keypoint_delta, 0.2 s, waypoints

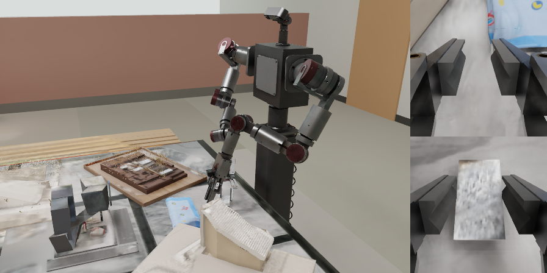R 101 913 1615, -7 72 -69, -100 0 10, 42. L 15 788 1386, -33 94 -8, -23 0 97, 24. Camera 943, 0 34 94, 100 0 0

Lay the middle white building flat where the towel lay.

R500503500487500501513500498 L500500500499500505501500496
